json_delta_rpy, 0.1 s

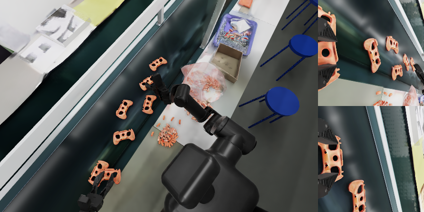R 551 -335 90, 78 -24 -58, -29 -96 0, 59. L 335 280 80, 39 -72 -58, -88 -47 -1, 45. Camera 164 23 1018, 22 -26 -94, -75 -66 0

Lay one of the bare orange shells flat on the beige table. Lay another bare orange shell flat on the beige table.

{"right": {"position": {"x": 0.0, "y": 1.0, "z": 0.2}, "rotation": {"roll": 0.2, "pitch": 0.0, "yaw": 0.0}, "grip": 0.56}, "left": {"position": {"x": -13.9, "y": 1.7, "z": 0.6}, "rotation": {"roll": -0.2, "pitch": -0.1, "yaw": -3.3}, "grip": 0.26}}
